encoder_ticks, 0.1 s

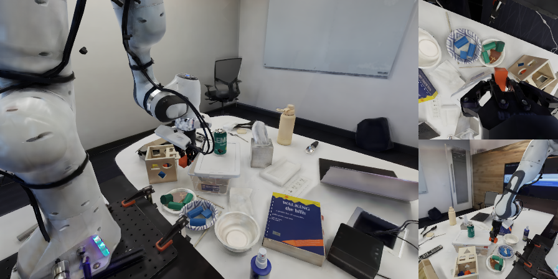R joints -15 12 28 -156 16 169 -14, 396 111 202, 2 16 -99, -17 97 16, 31. Camera -20 -459 646, 62 64 -45, 71 -70 -2
1876,2185,2364,277,2226,3971,1887,31

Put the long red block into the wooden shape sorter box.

1918,2232,2382,319,2264,3995,1969,0
